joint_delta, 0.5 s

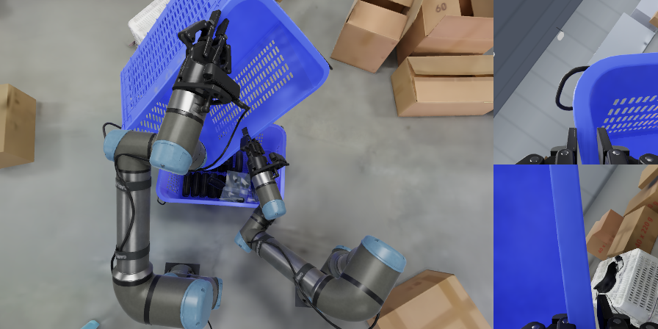R joints -35 -98 -119 31 56 61, 578 22 622, 94 32 -8, 11 -53 -84, 20. L joints -94 -96 -56 -22 80 53, 627 79 1089, 96 -27 11, -6 -58 -81, 21. Camera 194 1 1549, 27 2 -96, 4 -100 -1

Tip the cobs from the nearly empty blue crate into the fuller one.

R495500498502515439480 L483497478555537450480
